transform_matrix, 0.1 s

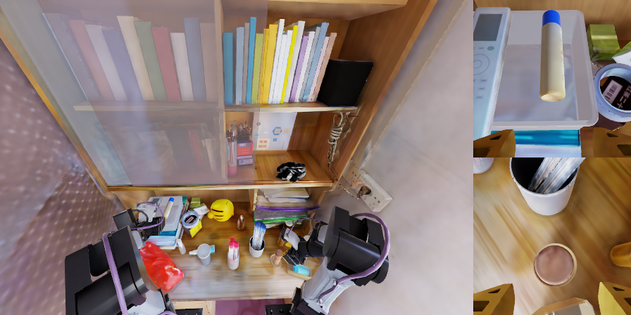R 226 -244 154, 34 49 -80, 82 -57 0, 46. L 330 351 253, 81 -1 -59, 1 -100 3, 41. Camera -95 13 896, 82 -5 -57, -4 -100 2
right matrix: 0.461 0.819 0.343 0.226 0.654 -0.574 0.492 -0.244 0.600 -0.002 -0.800 0.154; gripper: 0.046
left matrix: 0.591 0.009 0.807 0.330 0.028 -1.000 -0.009 0.351 0.806 0.028 -0.591 0.253; gripper: 0.041

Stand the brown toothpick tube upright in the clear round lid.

right matrix: 0.466 0.822 0.327 0.218 0.651 -0.569 0.502 -0.248 0.599 -0.021 -0.800 0.187; gripper: 0.047
left matrix: 0.591 0.009 0.806 0.330 0.029 -1.000 -0.010 0.351 0.806 0.029 -0.591 0.253; gripper: 0.042
